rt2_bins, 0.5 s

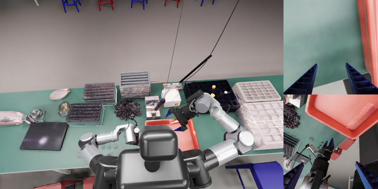R 285 -165 362, 0 49 -87, -86 -44 -25, 99. L 243 87 88, 7 -11 -99, -24 -97 9, 58. Camera -107 40 1315, 56 -2 -83, -7 -100 -2

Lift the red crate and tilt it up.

0 128 128 128 128 128 128 7 138 88 133 123 125 154 110
